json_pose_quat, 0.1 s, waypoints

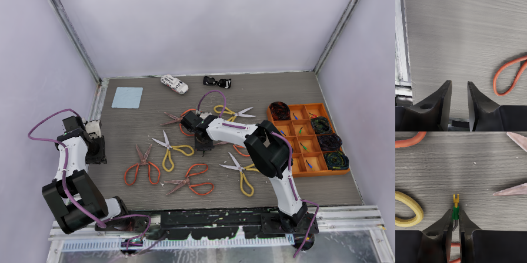R 305 5 21, 37 0 -93, 1 -100 0, 6. L 217 407 92, 33 5 -94, 18 -98 1, 22. Camera -169 -4 955, 51 3 -86, 2 -100 -3
{"right": {"position": [0.305, 0.005, 0.021], "rotation": [0.001, -0.982, -0.006, -0.190], "gripper": 0.006}, "left": {"position": [0.217, 0.407, 0.092], "rotation": [0.011, -0.981, -0.087, -0.170], "gripper": 0.022}}

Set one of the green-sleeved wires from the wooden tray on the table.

{"right": {"position": [0.304, 0.004, 0.022], "rotation": [0.000, -0.982, -0.006, -0.188], "gripper": 0.000}, "left": {"position": [0.218, 0.405, 0.092], "rotation": [0.012, -0.981, -0.086, -0.171], "gripper": 0.023}}
